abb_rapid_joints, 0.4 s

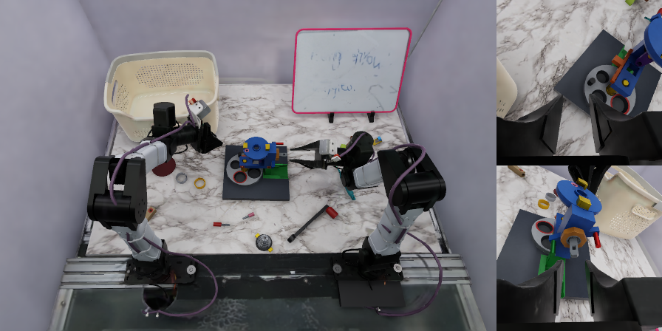R joints 8 105 33 73 -78 -26, 324 -101 135, 10 100 0, 89 -9 45, 30. L joints -6 97 53 10 52 13, 394 146 126, 44 -82 -36, -81 -54 25, 36. Camera -168 55 940, 49 -1 -87, -1 -100 1
T_ROB_R: MoveAbsJ [7.8,104.8,32.5,73.1,-78.0,-26.3], vmax, fine, tool0;
T_ROB_R: g_MoveTo 29.6;
T_ROB_L: MoveAbsJ [-6.2,97.2,53.2,9.9,51.8,12.5], vmax, fine, tool0;
T_ROB_L: g_MoveTo 36.1;

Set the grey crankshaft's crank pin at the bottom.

T_ROB_R: g_MoveTo 30.5;
T_ROB_L: MoveAbsJ [-4.7,94.8,56.1,4.4,47.0,15.6], vmax, fine, tool0;
T_ROB_L: g_MoveTo 36.0;
